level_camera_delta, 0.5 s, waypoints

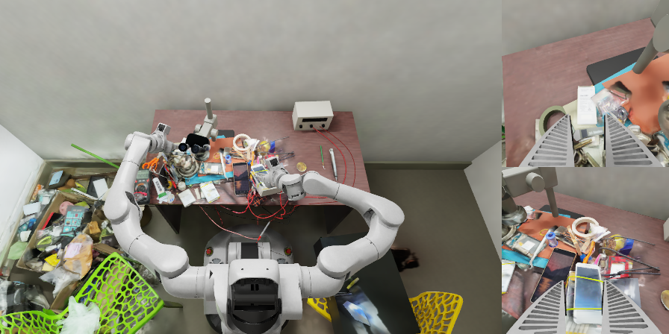R 90 1217 634, -26 77 57, 90 -1 43, 57. L -362 1273 817, 19 84 51, 93 0 -36, 49. Camera 1388, 2 88 48, 100 -2 0

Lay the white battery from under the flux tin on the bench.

R303521425503486502516 L500500500500500500499
